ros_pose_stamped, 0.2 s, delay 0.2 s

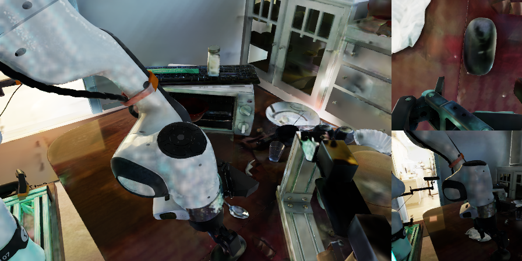R 443 -177 100, 22 6 -97, 34 -94 2, 87. Camera 256 -481 678, 34 72 -60, 91 -42 0
pose: {position: {x: 0.4427, y: -0.1767, z: 0.1003}, orientation: {x: -0.978, y: -0.172, z: -0.114, w: 0.011}}
gripper: {position: 0.0874}

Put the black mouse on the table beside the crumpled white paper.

pose: {position: {x: 0.4759, y: -0.1788, z: 0.0599}, orientation: {x: -0.982, y: -0.144, z: -0.122, w: 0.017}}
gripper: {position: 0.0876}
